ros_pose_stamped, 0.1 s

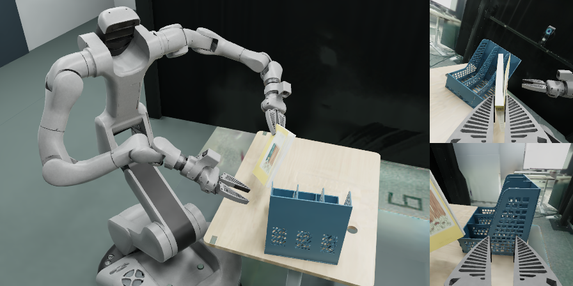R 338 143 191, 66 59 -47, 67 -74 0, 49. L 206 437 261, 70 -61 -35, -44 -77 47, 21. Base. Camera 1086 -619 1136, -63 53 -56, 64 77 0
right_pose: {position: {x: 0.3381, y: 0.1433, z: 0.1914}, orientation: {x: -0.801, y: -0.305, z: -0.480, w: 0.185}}
right_gripper: {position: 0.0490}
left_pose: {position: {x: 0.2060, y: 0.4369, z: 0.2607}, orientation: {x: 0.819, y: -0.080, z: 0.462, w: 0.330}}
left_gripper: {position: 0.0208}
base: {forward: 0.0000, left: 0.0000, turn_left: 0.000}

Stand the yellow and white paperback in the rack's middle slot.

right_pose: {position: {x: 0.3381, y: 0.1432, z: 0.1914}, orientation: {x: -0.801, y: -0.306, z: -0.481, w: 0.186}}
right_gripper: {position: 0.0501}
left_pose: {position: {x: 0.2301, y: 0.4477, z: 0.2693}, orientation: {x: 0.828, y: -0.141, z: 0.452, w: 0.302}}
left_gripper: {position: 0.0000}
base: {forward: 0.0000, left: 0.0001, turn_left: 0.000}
